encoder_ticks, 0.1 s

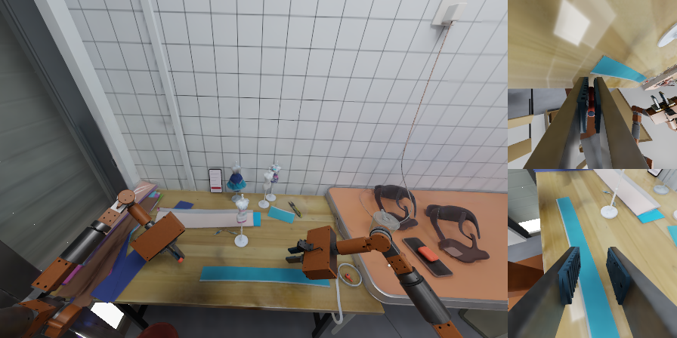R joints 123 -62 -114 -104 69 81 -32, 405 -146 128, 25 68 -68, 93 -36 -1, 28. L joints -116 -69 111 -92 -74 107 -66, 419 275 85, -30 -61 -73, 56 -73 38, 5. Torso joints 141. Base. Camera 56 -1 739, 83 0 -56, 0 -100 2
3443,1343,755,870,2832,2971,1685,28,731,1263,3311,998,1204,3262,1298,5,141,0,0,2048

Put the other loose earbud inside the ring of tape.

3497,1289,721,908,2834,2994,1670,32,746,1197,3323,950,1279,3235,1083,0,141,0,0,2048
